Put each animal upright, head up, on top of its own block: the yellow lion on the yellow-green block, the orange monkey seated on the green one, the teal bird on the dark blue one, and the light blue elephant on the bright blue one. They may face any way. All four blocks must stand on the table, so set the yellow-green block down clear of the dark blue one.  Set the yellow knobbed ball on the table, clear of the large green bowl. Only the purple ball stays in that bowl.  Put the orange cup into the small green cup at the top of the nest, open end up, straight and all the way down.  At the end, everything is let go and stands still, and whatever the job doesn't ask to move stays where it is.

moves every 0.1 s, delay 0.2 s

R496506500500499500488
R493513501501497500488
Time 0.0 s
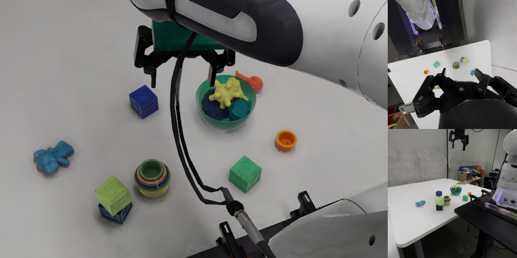C554 R499665387492599486401491489088e565583294

R484528502502494500490
R477541502503490500500
R468559501503486500500
R462572502503484500500
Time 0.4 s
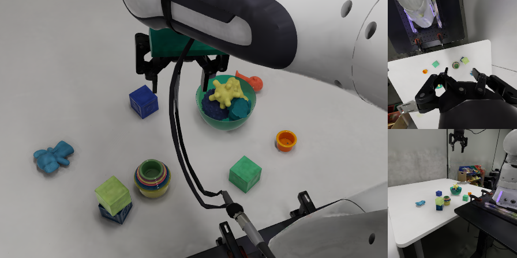C554 R498668387492599487401491488076e565582295

R459581502503482500500
R457586502503481500500
R457588503503480499500
R457588504503480499500
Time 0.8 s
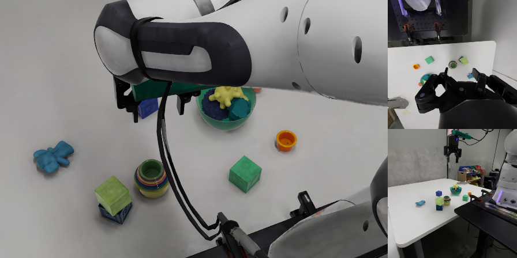C554 R486689388495600492404493471076e558579306

R458589505503479498500
R457590506502479498500
R456589506502480499500
R454589507502482499500
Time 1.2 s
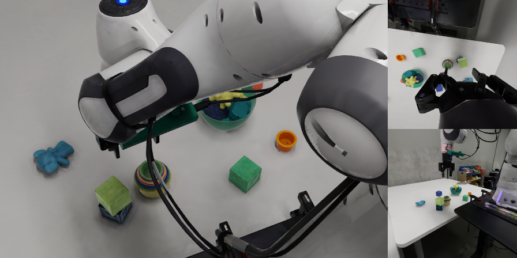C554 R475715389498600496412496453076e545579326

R458580506501485499500
R462572507501487499500
R471555508501491499500
R477540509502494499500
